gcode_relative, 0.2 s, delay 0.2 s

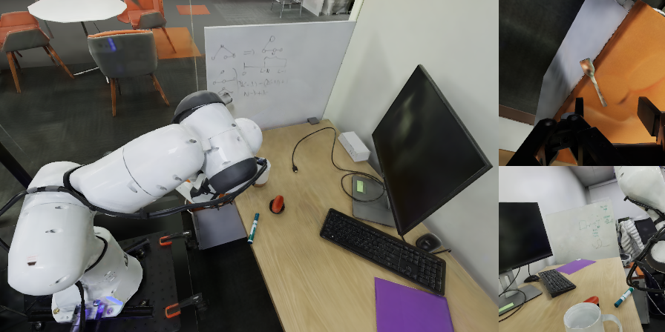R 343 369 -46, 25 22 -94, -53 84 6, 60. Camera 230 -324 892, 27 62 -74, 95 -31 8

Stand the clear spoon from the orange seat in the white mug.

G91 G1 X5.1 Y1.1 Z-20.8 A0.1 B-2.0 C-0.4 S59.1
